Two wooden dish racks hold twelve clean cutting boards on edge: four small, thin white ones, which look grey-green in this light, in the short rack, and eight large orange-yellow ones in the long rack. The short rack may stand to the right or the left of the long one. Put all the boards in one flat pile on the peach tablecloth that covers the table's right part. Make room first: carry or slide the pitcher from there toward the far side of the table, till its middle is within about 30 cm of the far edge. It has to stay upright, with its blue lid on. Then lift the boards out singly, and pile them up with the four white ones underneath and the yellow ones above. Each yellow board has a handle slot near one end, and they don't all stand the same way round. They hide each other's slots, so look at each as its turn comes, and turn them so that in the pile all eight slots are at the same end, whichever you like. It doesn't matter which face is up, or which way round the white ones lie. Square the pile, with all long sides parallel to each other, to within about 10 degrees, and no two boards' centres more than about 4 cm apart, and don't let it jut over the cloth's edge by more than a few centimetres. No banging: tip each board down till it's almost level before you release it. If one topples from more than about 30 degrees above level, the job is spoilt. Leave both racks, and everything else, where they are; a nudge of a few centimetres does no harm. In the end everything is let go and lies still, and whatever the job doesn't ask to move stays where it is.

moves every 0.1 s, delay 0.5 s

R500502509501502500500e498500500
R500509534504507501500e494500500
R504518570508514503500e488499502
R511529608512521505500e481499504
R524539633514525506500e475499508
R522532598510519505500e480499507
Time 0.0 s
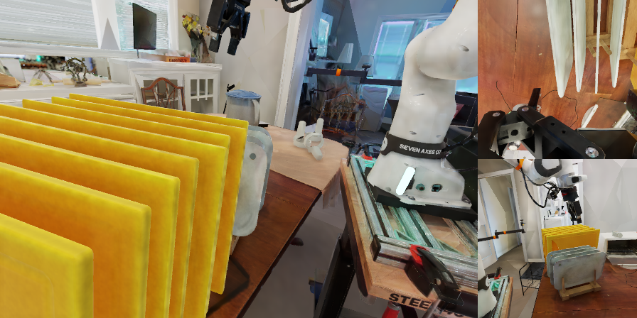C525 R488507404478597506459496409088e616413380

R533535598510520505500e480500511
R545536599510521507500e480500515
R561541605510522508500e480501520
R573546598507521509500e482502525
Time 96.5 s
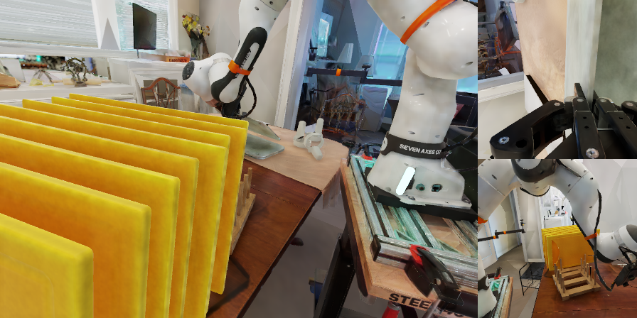C525 R506573511556554563463584461006e543459414

R510511507506502492493
R510509505505502493493
R511508504504503493493
R511509502504503493493
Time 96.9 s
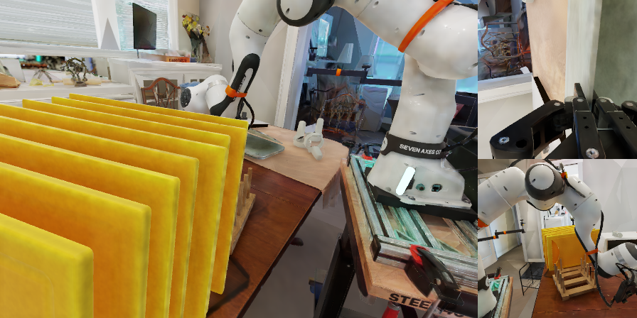C525 R508583513560543568471590469006e537471414

R512510502504503493493
R512511501504503494493
R512509501503502494493
R512507500502502495493
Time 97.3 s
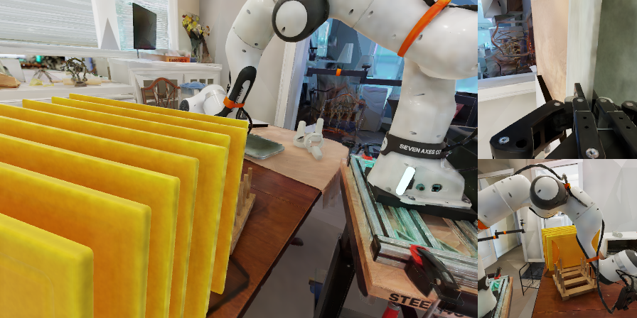C525 R508586514561538569474593473006e535478414

R512505500501503496493
R512503499501503496493
R512503499500503496493
R512503499500503496493
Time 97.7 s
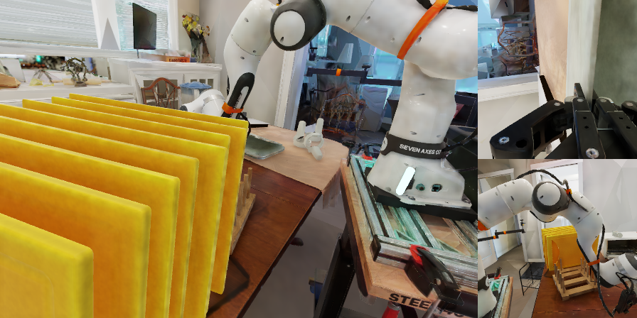C525 R508588515562534570476594475006e535482413

R511503499500503497493
R508502499500502498493
R505501499
R502500500
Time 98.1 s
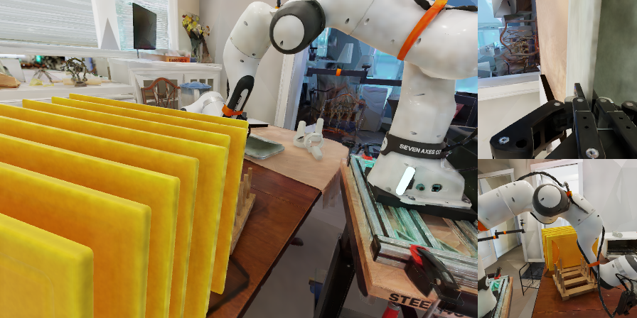C525 R508588515562533571477594476006e534484413

hold
hold
hold
R501501498
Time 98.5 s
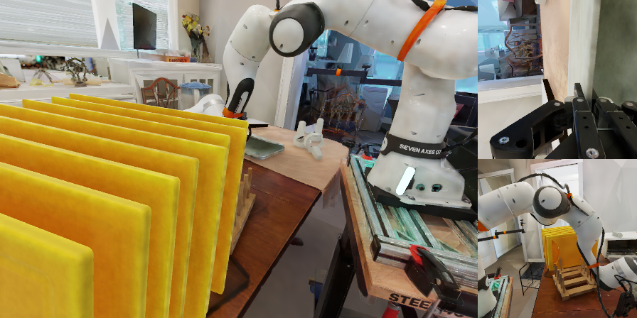C525 R510589515565531570479595477006e534485413

R500501497
R500501498
hold
hold
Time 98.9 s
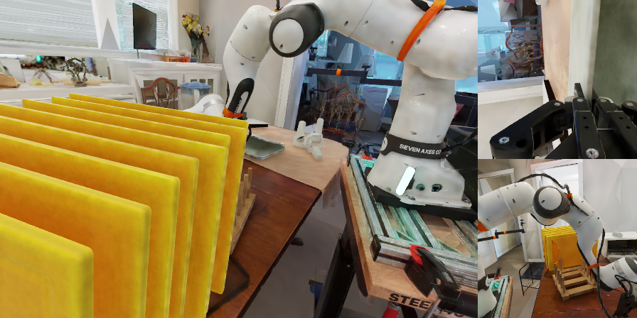C525 R510589515565531570479595478006e534485414

R500500498499500500531
R500500498499500500531
R500500499499500500531
R500500499499500500521
R500500499499500500511
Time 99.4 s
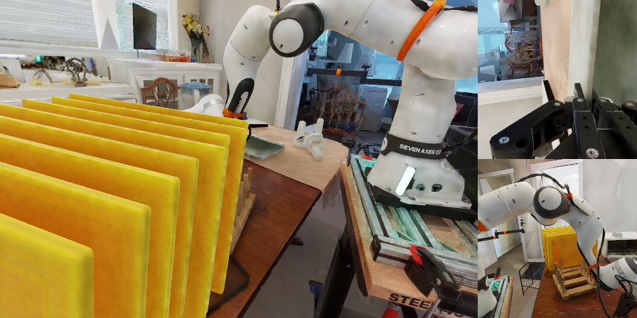C525 R511589515565531570479595478006e534485414

hold
hold
hold
hold
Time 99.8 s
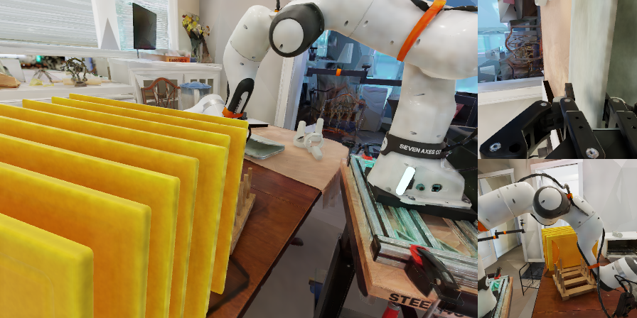C525 R511589515565531570479595478031e534485414

hold
hold
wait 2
R500509499495500504500
R499516498491500508500
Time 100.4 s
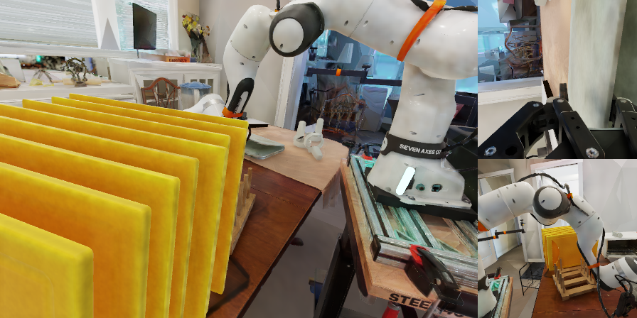C525 R510589515565531569479595477038e534485414

R498519497488500512500
R497518498486500513500
R493514492489499511500
R488511486492499508500
R484508480494499506500
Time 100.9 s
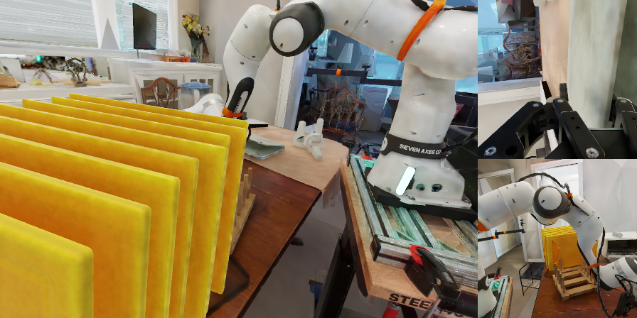C525 R510590514565534568477594474038e535484415

R482508477496499504500
R480493476492498508500
R479477477489499511500
R484461467488497512500
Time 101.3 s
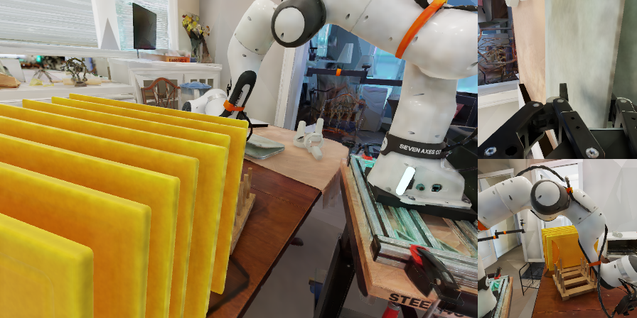C525 R509594513561547564468588466038e537480418

R490453455488496511500
R498454442488495511500
R503458434488495510500
R506462430488494510500
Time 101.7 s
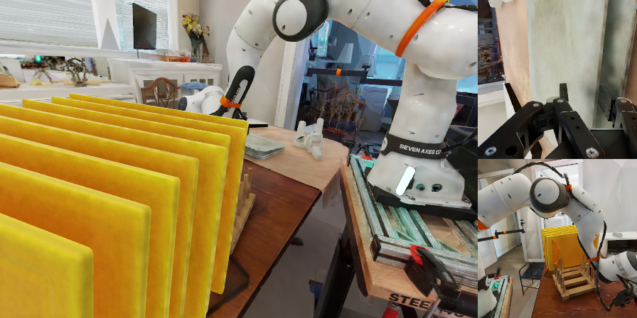C525 R503595507558554560463584460038e537476417

R508463430488494510500
R508464431488494510500
R508463432488495510500
R507463434488495510500
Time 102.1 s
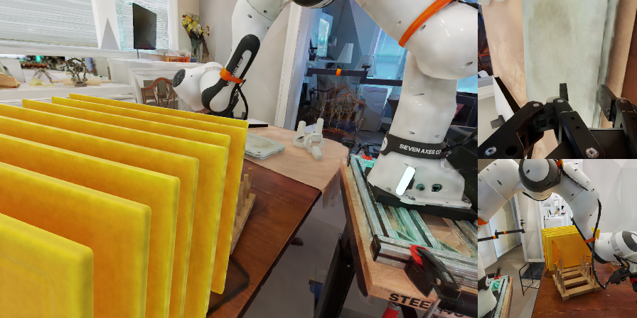C525 R496579493549568555456574449038e544457413

R506463435488495510500
R505463436488494510500
R504463437488494510500
R503463437488495510500
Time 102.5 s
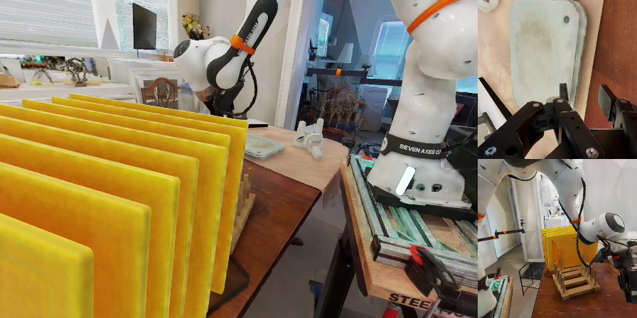C525 R495566472540578549453563438038e554439406

R502463438488495509500
R500463438488495509500
R500463439488495509500
R500462439488496509500
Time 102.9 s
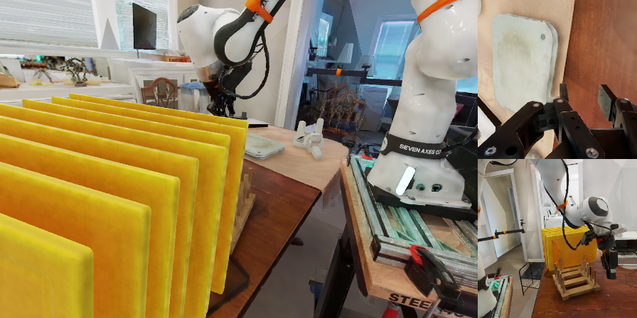C525 R494554452530586541452551429038e567426399

R500462440488496508500
R500461440488496508500
R500460440487496507500
R500460440487496506500
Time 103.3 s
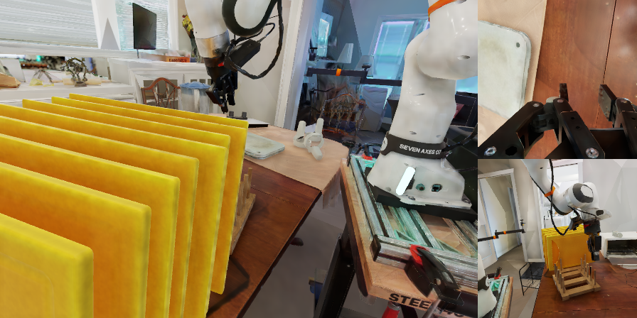C525 R493541432521592532453538420038e581419393

R500460440487496506500
R499460441487496506500
R498461441487497506500
R498466447488497505500
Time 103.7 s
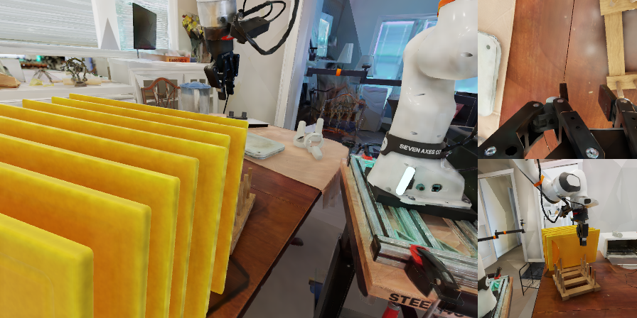C525 R492530414512597522455525414038e591415388

R496471453489498504500
R495475458490498504500
R494483472492499502500
R492489471492499502500
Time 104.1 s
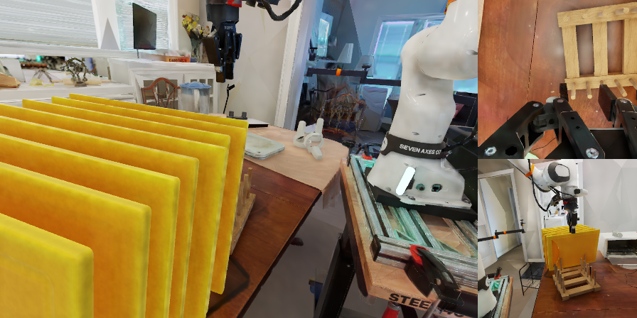C525 R491516392504600508459509409038e603413383

R491493466491499502500
R490494461490499502500
R489495468492499503500
R488496472492500503500
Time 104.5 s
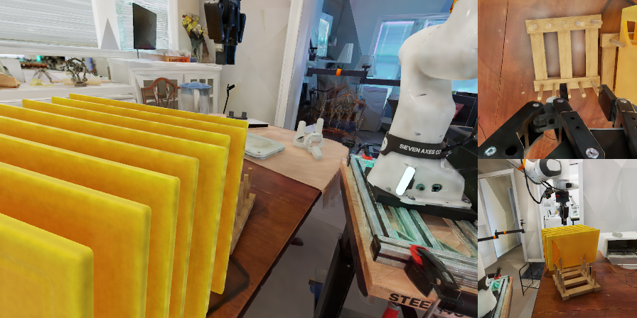C525 R492508378499600499463499407038e609413382

R487497477493500503500
R486498479493500504500
R485499482494501504500
R485499484494501504500
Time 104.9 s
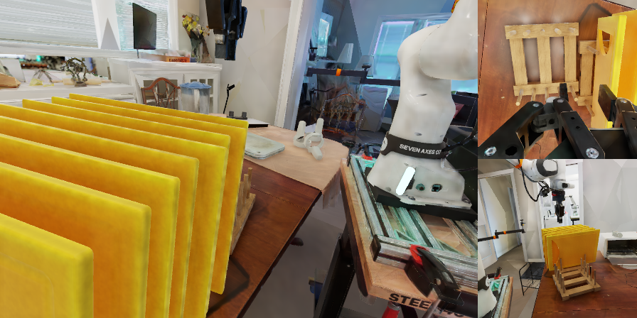C525 R492506367499600492466492406038e610413381

R485500487495502503500
R486501489495502503500
R485501490496502503500
R485502491496502503500
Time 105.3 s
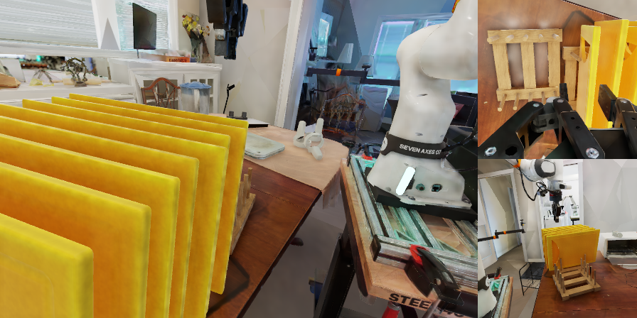C525 R493506360498599487469487406038e610413381

R485502490496502503500
R486502493496502503500
R486503496497502503500
R486503499497503503500
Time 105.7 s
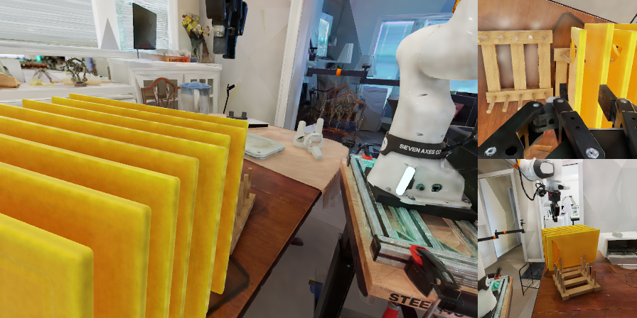C525 R492505356497599484470484406038e610413381

R486503500498503502500
R487504500498503502500
R487504500498503502500
R488504500498503501500
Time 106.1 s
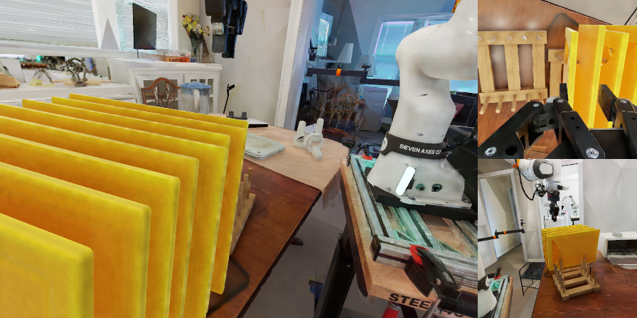C525 R492505353497598483471482406038e610413381

R491503501
R494502501
R497500500
R498498499
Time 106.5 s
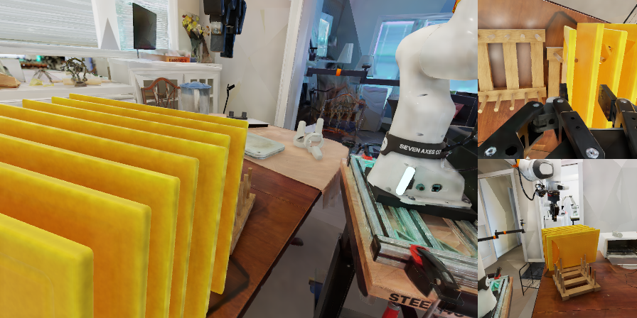C525 R491505353495598482471481406038e610413381

R499497498
R499497499
R500498499
hold
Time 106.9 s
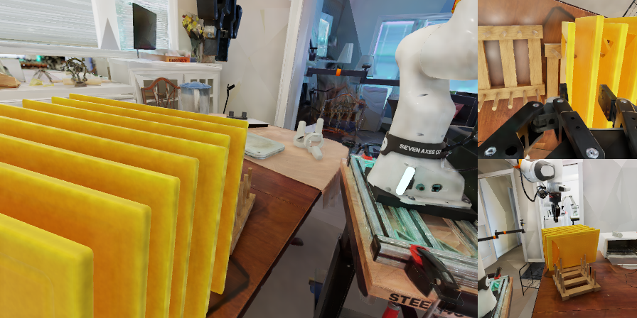C525 R489507354494598481469480407038e609413381

hold
hold
hold
hold
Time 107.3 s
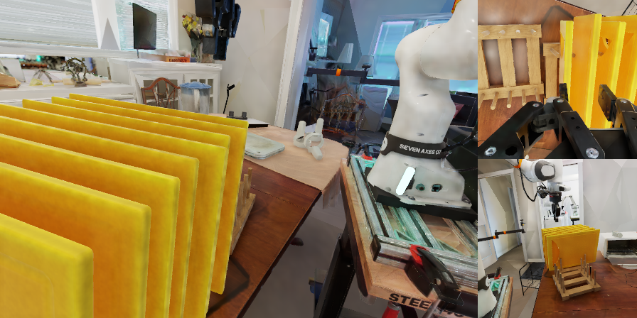C525 R488506353494598480469480407038e608413381

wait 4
R489503505
R476507509
R465511513
R457515516
R453517518
R451518518
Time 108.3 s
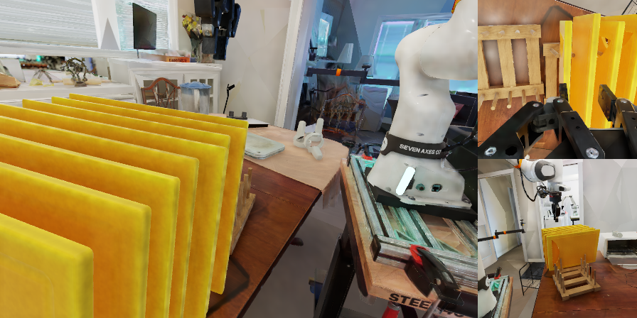C525 R488506353494598480468480407038e606413382

R450518518501498502500
R449518517501497503500
R449521517501497503500
R449524516502497503500
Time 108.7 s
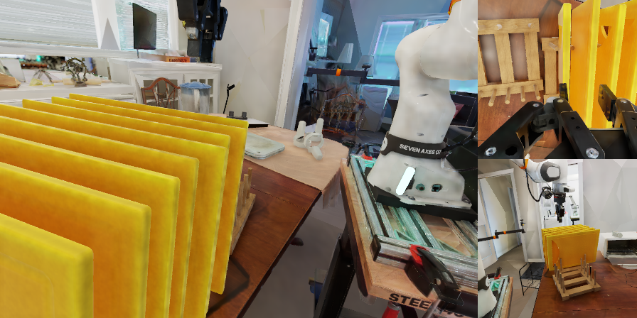C525 R480508355495598480466479408038e598414382

R452525514502497503500
R460533509502497503500
R467540504501496503500
R475538502501496503500
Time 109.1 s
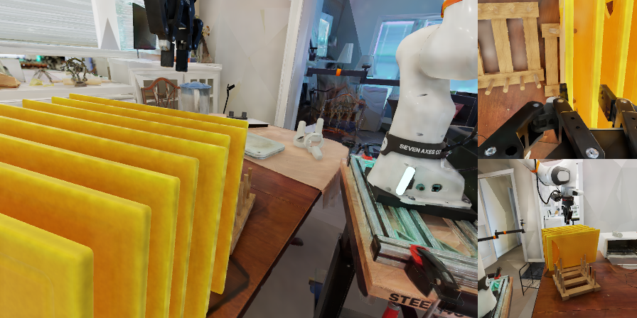C525 R468513359496598479465479409038e585416384

R482541499501496503500
R487542496501497504500
R490538494502497504500
R493535493502496504500
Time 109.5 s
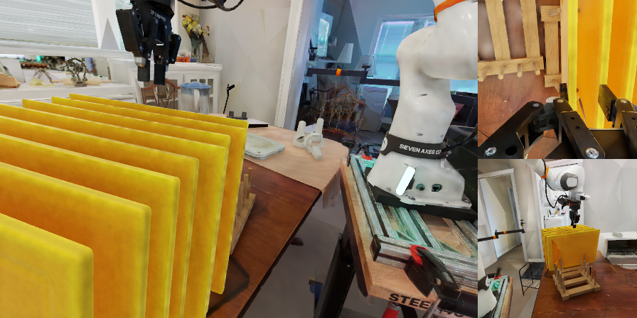C525 R457522361496598480465480409038e574421384

R496525496502497504500
R497517498501497504500
R498508501501497504500
R499503502501497504500
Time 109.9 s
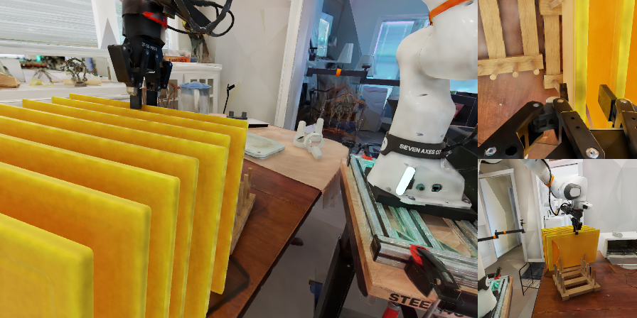C525 R454535360497598479465479409038e567425385

R499503502501497504462
R499503502501497504462
R500503502501497504465
R500503502501497504475
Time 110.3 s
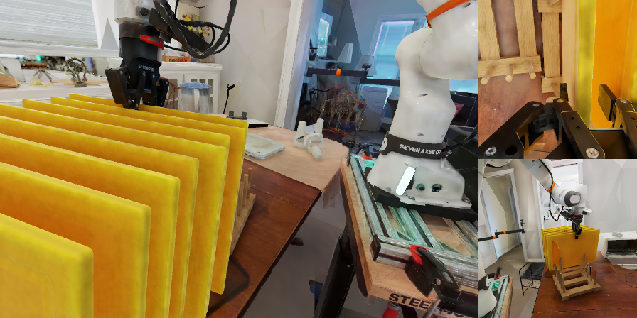C525 R453541358497598479466480408038e563427384

R500502501501498503485
R501502501501498502488
R501502502501498502488
R501502502501498502488
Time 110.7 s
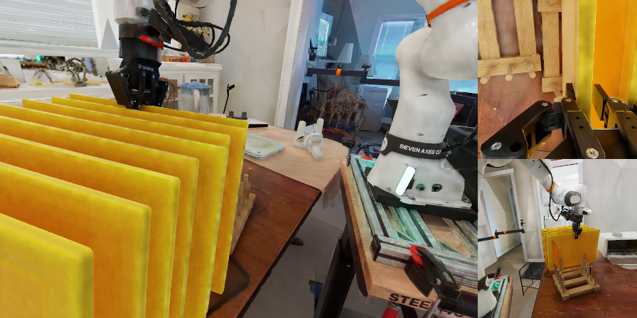C525 R453541358496598480466480408014e563427384

R501502502
R501502502
R501501501
hold
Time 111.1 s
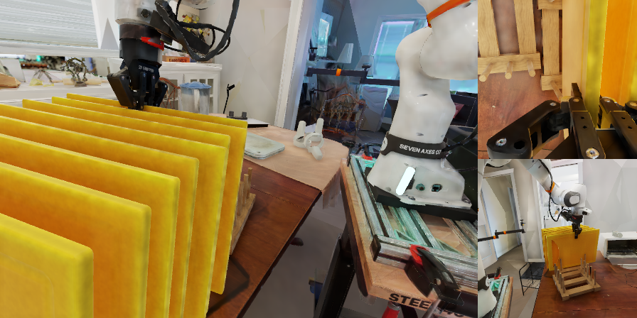C525 R453541358495598480467479408013e564427384

R501496502
R501491502
R503471507
R504450511
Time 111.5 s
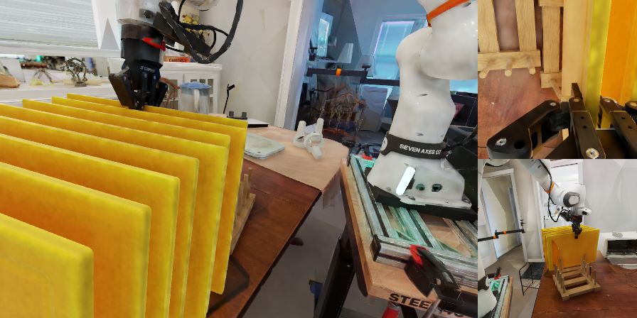C525 R453541359493598481469479407013e565426385

R506428515
R505429513
R505413515
R504426511
R505421511
R506416512
R505427510
